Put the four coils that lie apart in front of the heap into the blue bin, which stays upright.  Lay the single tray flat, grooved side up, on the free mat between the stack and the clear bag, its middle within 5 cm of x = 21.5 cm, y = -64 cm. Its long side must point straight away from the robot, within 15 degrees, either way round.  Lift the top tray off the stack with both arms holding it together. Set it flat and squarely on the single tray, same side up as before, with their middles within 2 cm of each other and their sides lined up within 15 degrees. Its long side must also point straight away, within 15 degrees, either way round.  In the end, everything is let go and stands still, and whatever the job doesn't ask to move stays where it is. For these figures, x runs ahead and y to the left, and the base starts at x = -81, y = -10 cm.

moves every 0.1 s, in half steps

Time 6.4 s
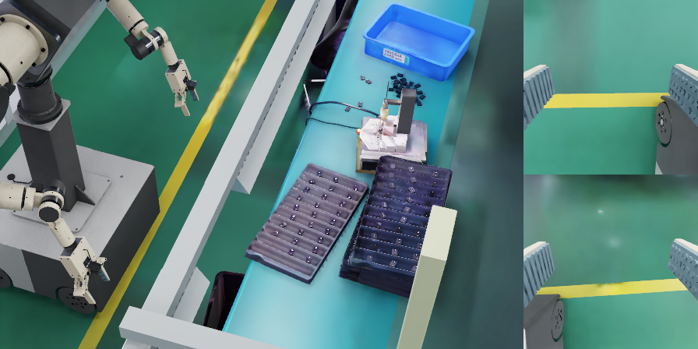C546 R380999609531594486466498406077e293913634 L433999821529595490469499405076e359910853 E500541

B500500502 E500607
E500607
E500564
E500516
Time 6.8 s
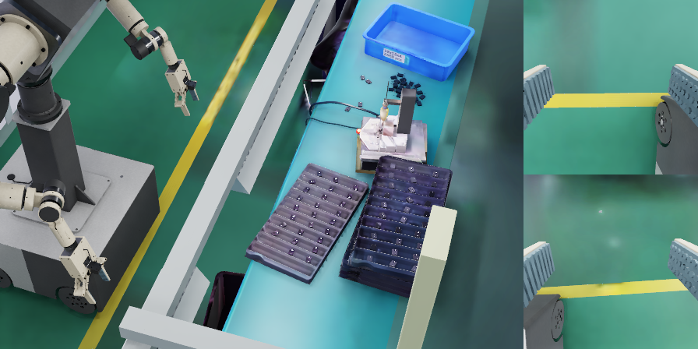C546 R380999609532594486466498406077e293913634 L432999821529595490469499405076e359910853 E500560

hold
hold
R500500500500500500460 L500500500500500500460
R500500500500502500460 L500500500500502500460
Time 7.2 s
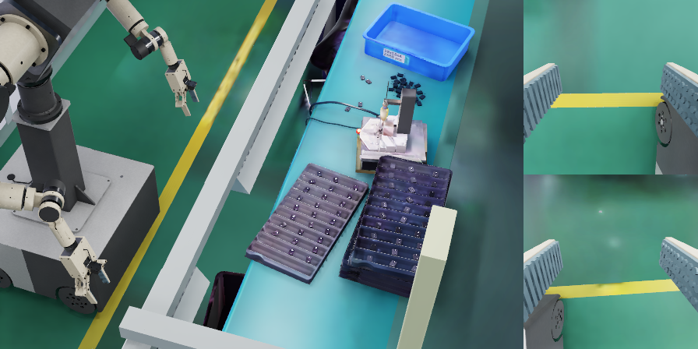C546 R380999609531594486466498406058e293913634 L432999821529595490469499405059e359910853 E500560

R500500500500502500460e497496480 L500500500500502500462
R500500500500500500476e496496478 L500500500500500500481
R499500498500500500490 L500500500500500500495
hold
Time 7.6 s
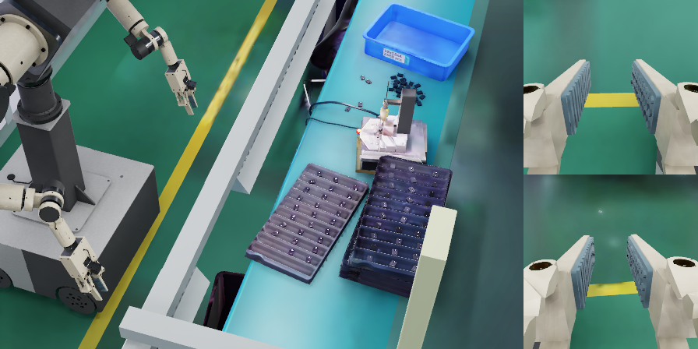C546 R380999609531594486465498406024e293913632 L432999821529595490468499405031e359910853 E500560

hold
hold
hold
L503500501e501500502
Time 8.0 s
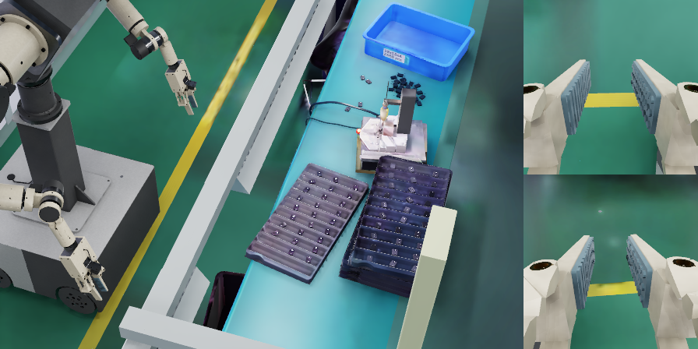C546 R380999609531594486465498406024e293913632 L432999821529595490468499405031e359910853 E500560

L505498509e505500509
L511498517498498501500e509498518
L518498527497496499500e515498529
L527494535497496499500e522496537
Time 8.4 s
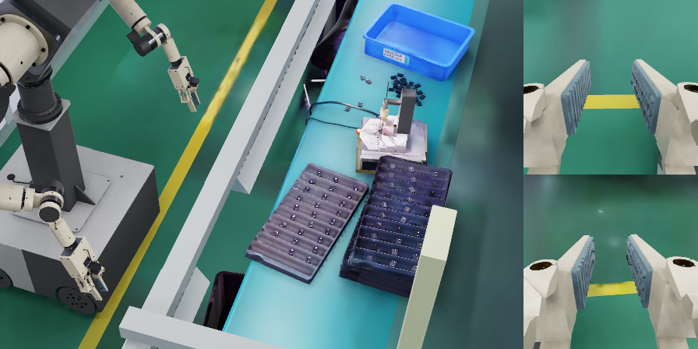C546 R380999609531594486465498406024e293913631 L435999825529595489470498405031e362910858 E500560

L532490542496494499500e527494546
L540486547496494499500e533490552
L547482553496492499500e539488556
L558474554493492498500e545482560
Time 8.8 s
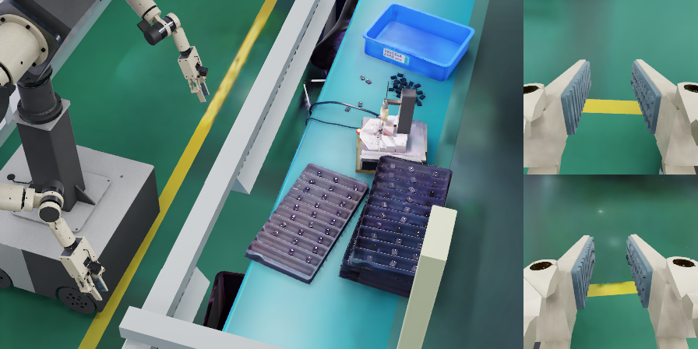C546 R380999609531594486465498406024e293913631 L444999836530595486476494403031e369907869 E500560

L566468553490492497500e550478563
L573460550490492497500e555472565
L579450548490492497500e562466565
L585440542490490495500e565458564
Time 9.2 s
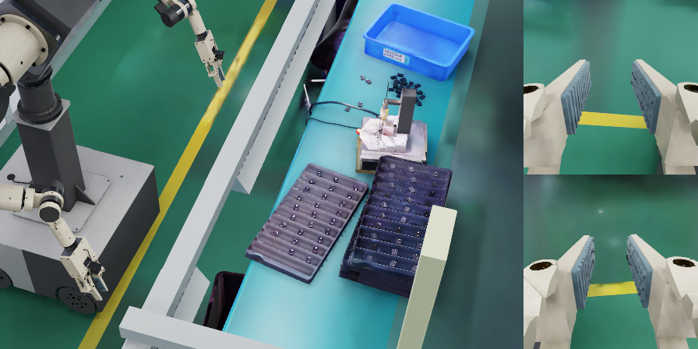C546 R380999609531594486465498406024e293913631 L457999845532593481481487403031e380902882 E500560

L591430533490490495500e571452562
L594420526488494496500e576444558
L595412515486494497500e578438553
L594404502485494495500e578432544
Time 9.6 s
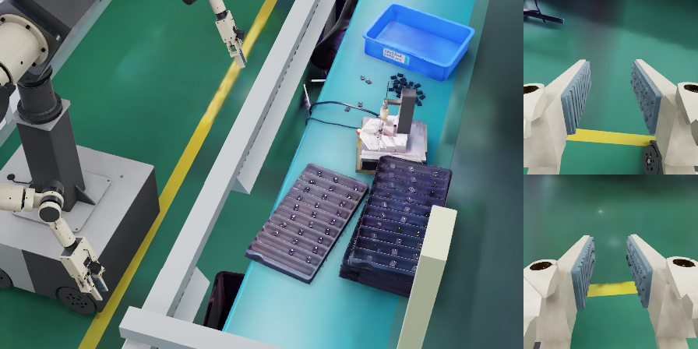C546 R380999609531594486465498406024e293913631 L480988850537589473488476404031e398888895 E500560

L592398490485494495500e579426537
L586394480484496497500e581420530
L580390469485498499500e578416521
L572388459485498499500e575414514
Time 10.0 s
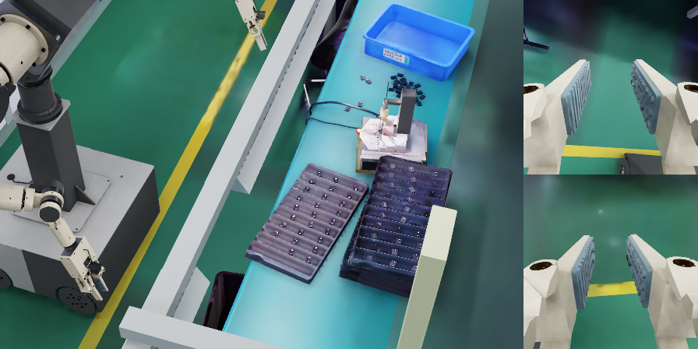C546 R380999609531594486465498406024e293913631 L497965844539585464490465407031e414870901 E500560

L564386447485498499500e572410504
L552390439485500501500e567410497
L542394432485502501500e562410489
L532398429486502503500e557412482
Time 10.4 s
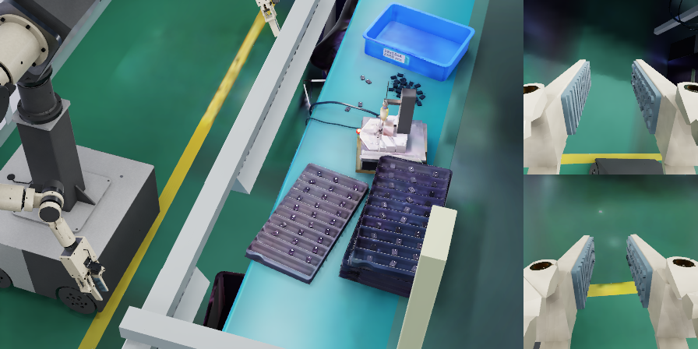C546 R380999609531594486465498406024e293913631 L508941830538580454491454412031e428851900 E500560

L518408426487502507500e553414477
L513412423489502506500e547418471
L501426425491502505500e542424468
L498430429491502505500e533428467
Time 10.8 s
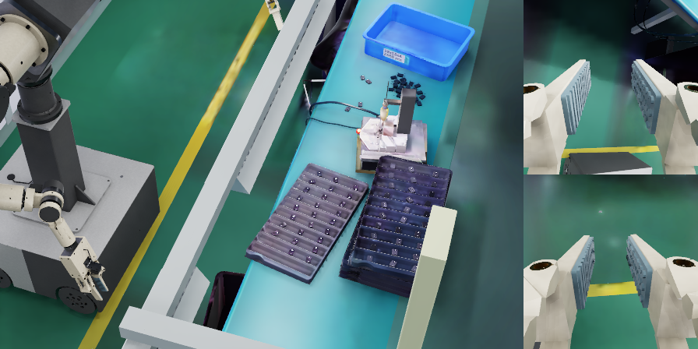C546 R380999609531594486465498406024e293913631 L509923814534578447493446416031e438834894 E500560

L491438433494502506500e528434465
L487450439494502508500e523442464
L485456446494502508500e519448465
L483466453498500505500e515456469
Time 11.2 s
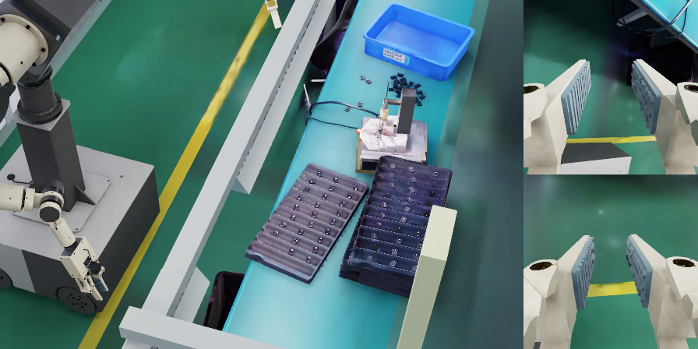C546 R380999609531594486465498406024e293913631 L506913801529577443495442419031e443822887 E500560

L486472460497500503500e510464475
L487480471498502505500e509472478
L493486479e507480483
L495492487e503488490
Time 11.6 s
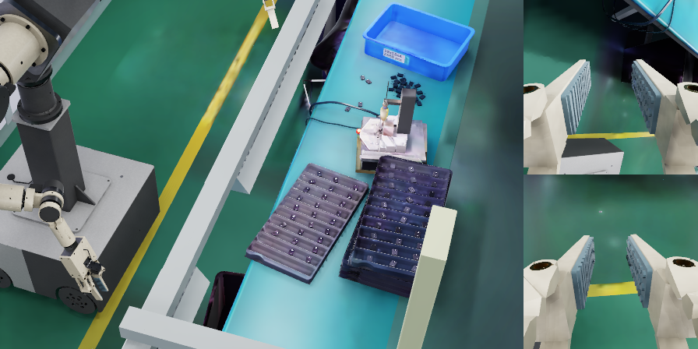C546 R380999609531594486465498406024e293913631 L504909796526577442496441419031e445816882 E500560

L496496495e501496497
hold
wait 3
R499500498e499500498
R494500494504506499500e494498494
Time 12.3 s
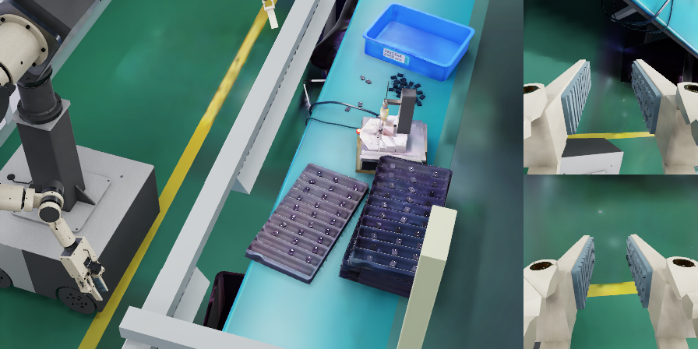C546 R380999609532594487464499407024e292913631 L504908795527577442496441419031e445816882 E500560

R485502488508514497500e487494488
R478502480511520496500e480490480
R472498474515526495500e474486475
R469494467519532493500e468482471
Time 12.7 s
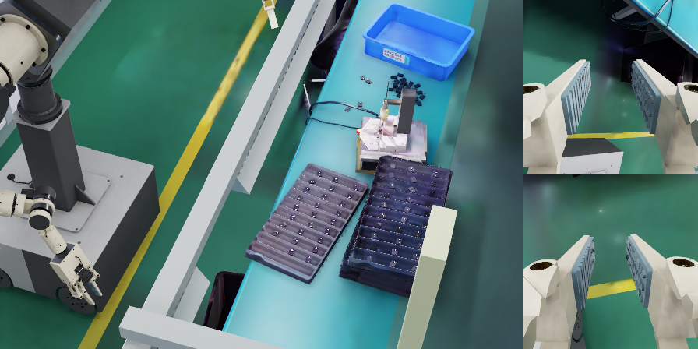C546 R375999605533594491448510415024e288910626 L504908795527577442496441419031e445816882 E500560

R467490461521536493500e466478463
R467484455523542492500e462472460
R467474448524546489500e459468457
R471464442525550487500e456460454
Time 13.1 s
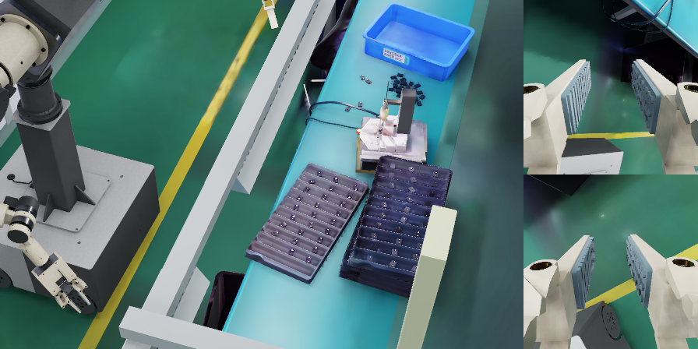C546 R369997595539592496425529441024e279904617 L504908795527577442496441419031e444816882 E500560

R476454439527552486500e457454450
R483440434528554484500e458448447
R490428431531556480500e460442446
R499416430533556480500e463436445
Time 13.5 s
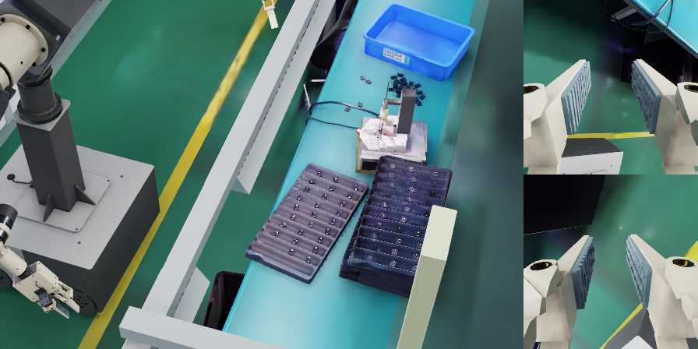C546 R366983581551586499414550486024e270892606 L504908795527577442496441419031e444816882 E500560

R509402429535556479500e467432444
R519390434536554476500e472426444
R529380439538552476500e476420445
R538372446540550475500e483418447
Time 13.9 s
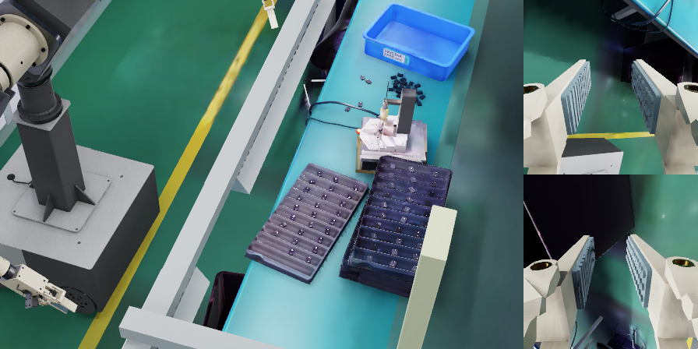C546 R372957567565576499430561538024e265876594 L504908795527577442496441419031e444816882 E500560

R546364456542546474500e490414448
R552362467546542473500e497412450
R560360477548540474500e505414454
R562362490551536476500e512416455
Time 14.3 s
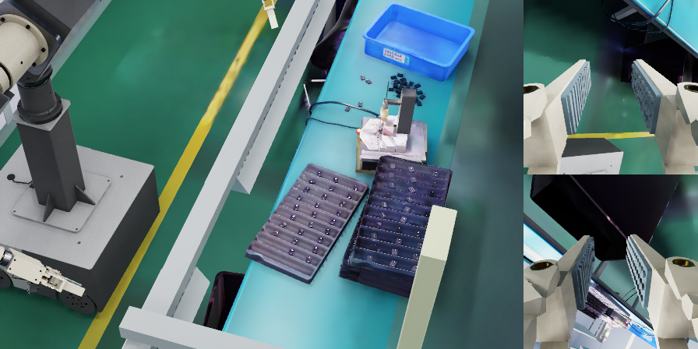C546 R384927561580561500462550578024e265858584 L504908795527577442496441419031e444816882 E500560

R565366504551532477500e519416459
R567374514553528481500e526418461
R566382525553522483500e532424465
R565390534554520485500e535428468
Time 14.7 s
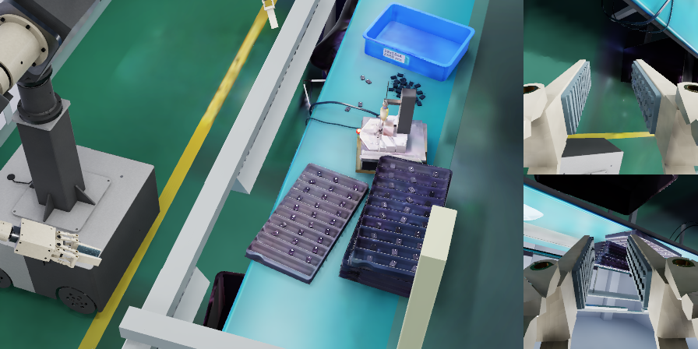C546 R399899565588547505486516598024e270840576 L504908795527577442496441419031e444816882 E500560

R564400541555518487500e539432473
R557414547552516492500e541438477
R554426549551514494500e541444479
R546438552547510496500e543452483
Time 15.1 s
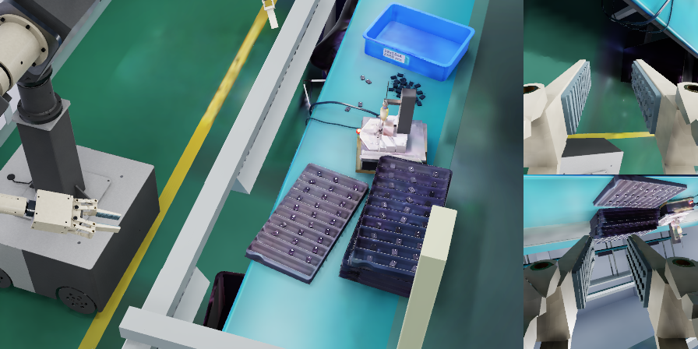C546 R411881575592537511498476597024e279828571 L504908795527577442496441419031e444816882 E500560

R543444548544508497500e540456486
R536458547540508500500e538464488
R530466542534506501500e533470490
R526474537529504503500e529476492
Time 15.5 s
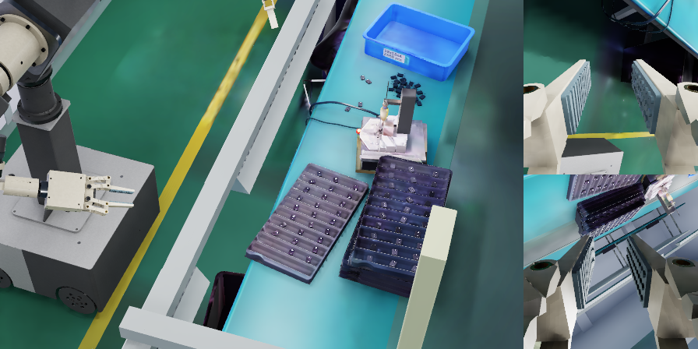C546 R419872585593533516503449586024e286820569 L504908795527577442496441419031e444816882 E500560

R520482531524504502500e523482494
R512488521517502500500e516490496
R507494513509500501500e508494499
R504500505e504496501
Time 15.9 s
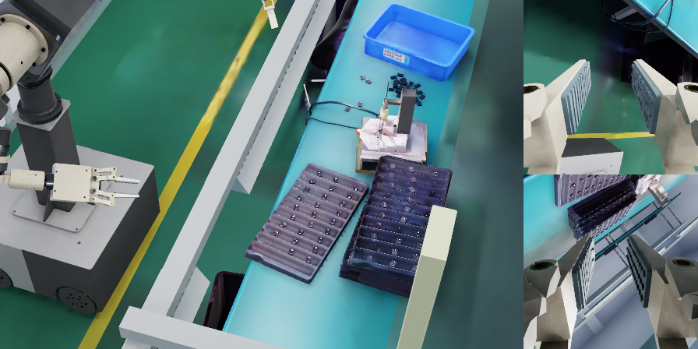C546 R421869588593532518505440580024e289817568 L504908795527577442496441419031e444816882 E500560

hold
hold
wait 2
B505500501
B510499501
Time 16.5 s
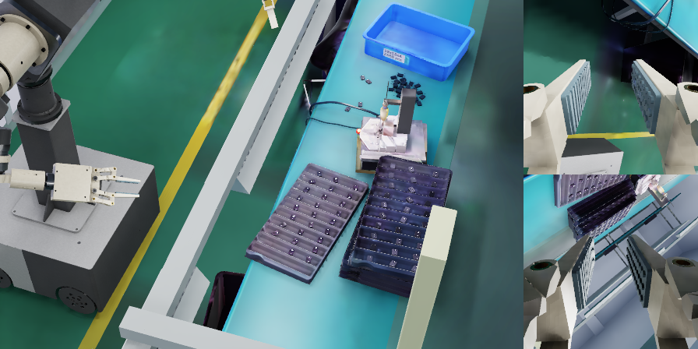C546 R421869589593532518505440580024e289817568 L504908795527577442496441419031e444816882 E500560

B515499501
B518498501
B519498501
B519498501
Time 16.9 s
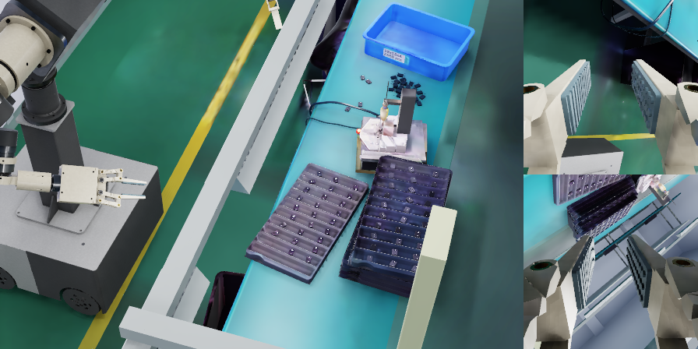C546 R426869587593532519505440580024e294817566 L508908794527577442496441419031e448816881 E500560

B519498501
B519497501
B520497501
B520497501
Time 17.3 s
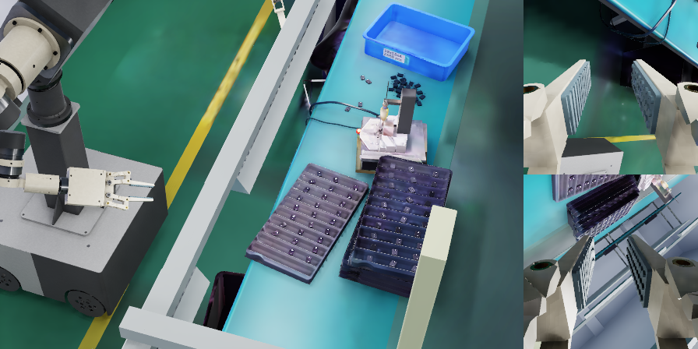C546 R430869585593532519505440580024e298817564 L512908792527577442496441419031e453816879 E500560

B520497501
B520498501
B519498501
B519498502
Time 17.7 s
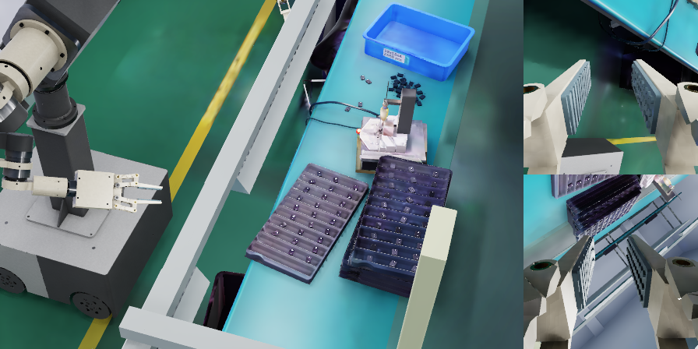C546 R434869583593532519505440580024e303817562 L516908790527577442496441419031e456816877 E500560

B519497502
B519497501
B519497501
B520497501
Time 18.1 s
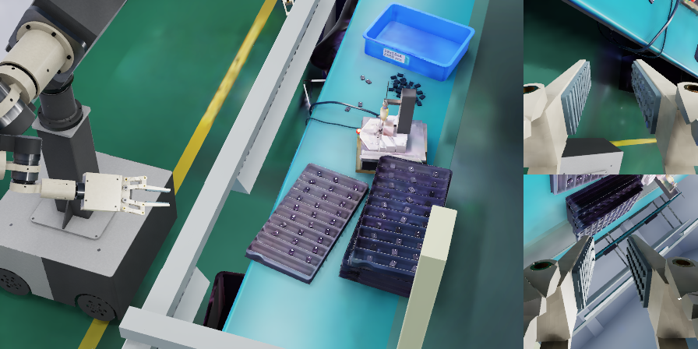C546 R440869581593532519505440580024e308817560 L521908788527577442497441419031e461816875 E500560

B520498501
B520498501
B519498501
B519497502
